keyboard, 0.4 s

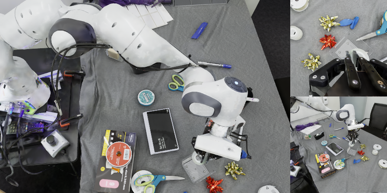R 219 915 204, -10 91 -41, -94 4 33, 13. Camera 1046, 0 89 45, 100 0 0

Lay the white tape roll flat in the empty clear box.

> a4 f31 s7 k1 x13
